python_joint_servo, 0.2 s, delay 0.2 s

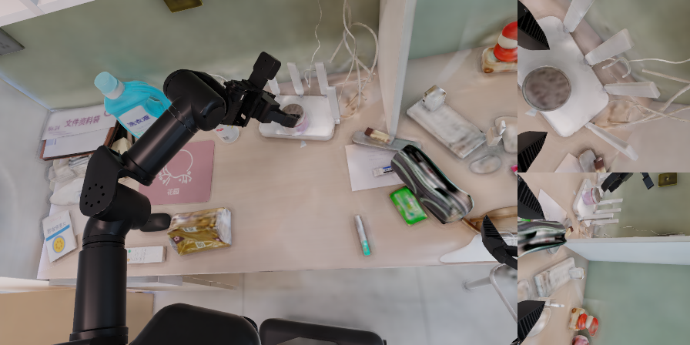R joints 8 -13 -56 -139 -4 55 77, 375 -437 221, 89 38 -27, 40 -92 1, 94. L joints -95 15 -88 -55 85 60 -4, 657 21 127, 39 -36 -85, -67 -74 0, 94. Camera 160 -202 939, 34 31 -89, 11 -95 -29
right.servo_j([0.133, -0.230, -0.970, -2.422, -0.063, 0.966, 1.340])
right.gripper.move(0.094)
left.servo_j([-1.650, 0.259, -1.529, -0.963, 1.477, 1.053, -0.063])
left.gripper.move(0.094)

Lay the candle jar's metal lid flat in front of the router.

left.servo_j([-1.588, 0.214, -1.567, -0.887, 1.423, 0.976, -0.108])
